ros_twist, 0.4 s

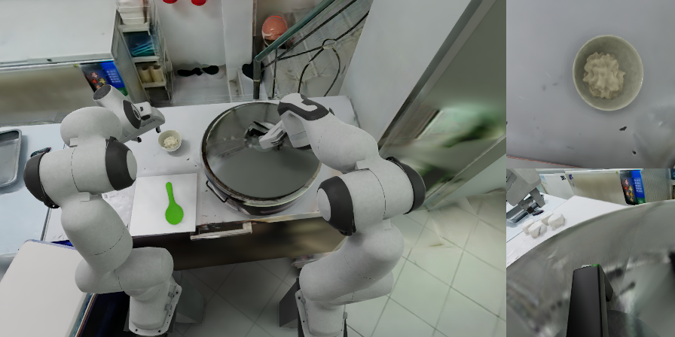R 530 -72 537, 15 77 -62, 81 -45 -37, 21. L 560 400 471, 11 -25 -96, 39 -88 27, 76. Camera -165 -37 1478, 50 0 -86, 4 -100 2

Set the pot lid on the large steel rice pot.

right_twist: {linear: {x: -0.001, y: -0.003, z: 0.005}, angular: {x: 0.00, y: 0.00, z: -0.01}}
right_gripper: {position: 0.033}
left_twist: {linear: {x: 0.000, y: 0.000, z: 0.000}, angular: {x: 0.00, y: 0.00, z: 0.00}}
left_gripper: {position: 0.078}
